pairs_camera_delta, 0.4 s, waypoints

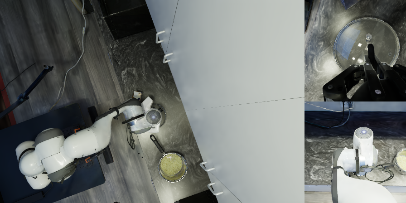R 8 93 1337, 0 6 100, 72 -69 4, 13. Camera 1404, 0 -6 -100

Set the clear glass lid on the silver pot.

position x=+1 y=-2 z=-39 rotation rx=+0.0 ry=-0.1 rz=+0.2 grip=-13
